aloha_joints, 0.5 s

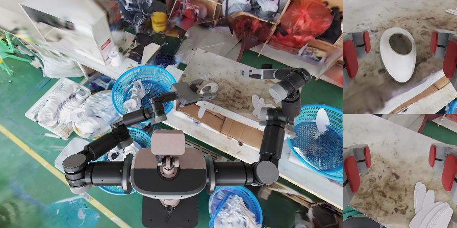R joints 6 69 -122 90 48 -125 -144, 544 -464 197, 67 0 -75, 0 -100 0, 106. L joints -146 -123 156 -63 -14 52 -31, 545 -236 44, 50 -74 -45, -83 -56 0, 106. Camera -165 -9 1028, 47 0 -88, 0 -100 0
[-2.546, -2.145, 2.717, -1.092, -0.250, 0.907, -0.538, 1.00, 0.103, 1.200, -2.135, 1.570, 0.839, -2.178, -2.516, 1.00]

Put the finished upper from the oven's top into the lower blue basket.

[-2.558, -2.159, 2.750, -1.006, -0.270, 0.842, -0.549, 0.99, 0.100, 1.201, -2.136, 1.568, 0.841, -2.180, -2.515, 1.00]
